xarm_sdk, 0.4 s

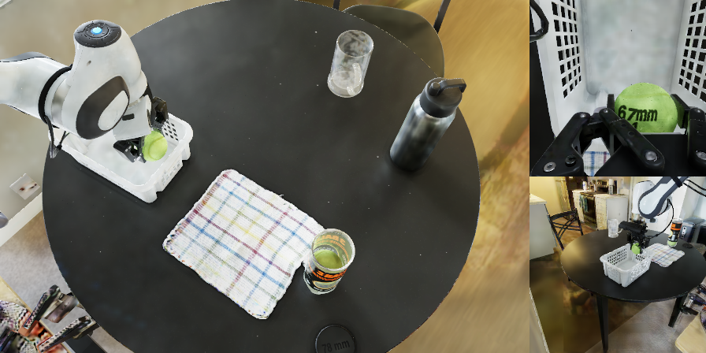R 545 138 109, 0 0 -100, 99 17 0, 65. Camera 332 -373 950, 34 29 -89, 64 -76 0
arm.set_servo_cartesian([545.1, 138.4, 108.8, -180.0, -0.2, 99.9])
arm.set_gripper_position(631)

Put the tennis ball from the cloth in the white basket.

arm.set_servo_cartesian([541.5, 136.7, 36.0, -179.8, 0.0, 99.3])
arm.set_gripper_position(253)
